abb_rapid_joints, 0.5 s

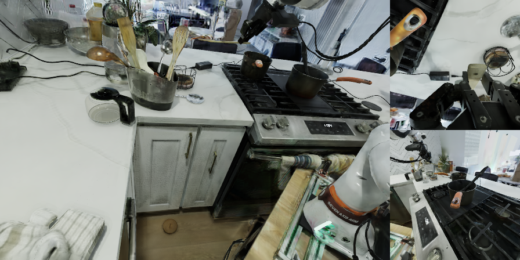R joints 8 -9 -25 -114 1 133 -9, 604 -190 269, 45 -8 -89, 17 99 0, 25. Camera 214 620 451, 43 -65 -63, -74 -65 16
MoveAbsJ [7.7,-8.8,-25.3,-113.7,0.7,133.2,-9.3], vmax, fine, tool0;
g_MoveTo 25.0;

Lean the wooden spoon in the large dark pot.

MoveAbsJ [3.1,-18.5,-24.3,-118.8,-7.3,126.8,-1.8], vmax, fine, tool0;
g_MoveTo 0.1;
